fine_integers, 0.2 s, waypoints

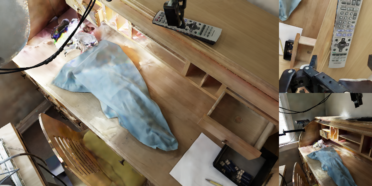R 730 -2 515, 29 -17 -94, 83 53 16, 84. Camera 379 -276 972, 25 34 -91, 80 -60 0
72991,-191,51540,13788,24350,-104,8366

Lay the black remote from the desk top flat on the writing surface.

74271,-511,51869,14339,23822,-320,8366
